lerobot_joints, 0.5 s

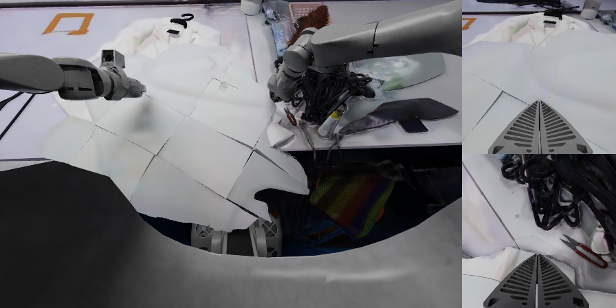R joints 14 -40 -116 -94 160 17 -47, 499 -155 72, 42 1 -91, -57 -77 -27, 0. L joints -45 75 155 -112 -105 -2 28, 476 376 147, 71 2 -71, 2 -100 0, 0. Base. Head 0 60. Camera -110 26 653, 50 1 -87, 0 -100 -1
{"right_j1.pos": 14.2, "right_j2.pos": -40.1, "right_j3.pos": -116.1, "right_j4.pos": -94.0, "right_j5.pos": 159.9, "right_j6.pos": 16.6, "right_j7.pos": -47.2, "right_grip.pos": 0, "left_j1.pos": -45.3, "left_j2.pos": 74.9, "left_j3.pos": 155.5, "left_j4.pos": -112.0, "left_j5.pos": -105.1, "left_j6.pos": -1.9, "left_j7.pos": 28.4, "left_grip.pos": 0, "forward.pos": 0.0, "left.pos": 0.0, "turn_left.pos": 0.0, "pan.pos": 0.0, "tilt.pos": 59.7}

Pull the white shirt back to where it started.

{"right_j1.pos": 13.9, "right_j2.pos": -40.4, "right_j3.pos": -116.4, "right_j4.pos": -95.4, "right_j5.pos": 159.7, "right_j6.pos": 17.9, "right_j7.pos": -47.3, "right_grip.pos": 0, "left_j1.pos": -44.9, "left_j2.pos": 74.8, "left_j3.pos": 155.5, "left_j4.pos": -111.9, "left_j5.pos": -105.1, "left_j6.pos": -2.4, "left_j7.pos": 28.4, "left_grip.pos": 0, "forward.pos": 0.2, "left.pos": 0.0, "turn_left.pos": 0.0, "pan.pos": 0.0, "tilt.pos": 59.6}
